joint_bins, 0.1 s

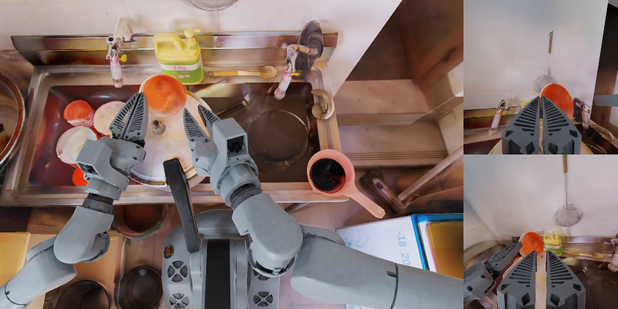R joints 75 -50 -128 -136 145 10 -41, 598 31 653, 83 42 -37, 36 -90 -23, 25. L joints 48 69 14 -140 -87 18 42, 648 161 633, 97 -25 0, -25 -97 7, 2. Camera 325 -49 1186, 31 0 -95, -1 -100 0

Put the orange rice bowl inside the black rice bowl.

128 128 128 128 128 128 128 57 127 128 128 128 127 129 128 0
